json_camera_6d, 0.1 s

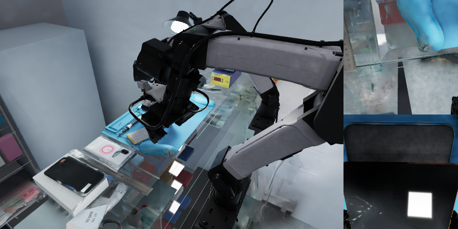R -34 -8 847, 0 82 57, -82 -32 46, 74. L -14 41 552, -22 67 71, 67 -42 60, 93. Camera 514, 0 -82 -57
{"right": {"position": [-0.034, -0.008, 0.847], "rotation": [-0.565, 0.475, -0.675, -0.825, -0.322, 0.465], "gripper": 0.074}, "left": {"position": [-0.014, 0.041, 0.552], "rotation": [-0.706, -0.609, 0.361, 0.674, -0.423, 0.605], "gripper": 0.093}}

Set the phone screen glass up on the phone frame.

{"right": {"position": [-0.039, 0.003, 0.843], "rotation": [-0.573, 0.472, -0.670, -0.819, -0.317, 0.478], "gripper": 0.063}, "left": {"position": [-0.014, 0.041, 0.552], "rotation": [-0.707, -0.608, 0.361, 0.674, -0.424, 0.605], "gripper": 0.094}}
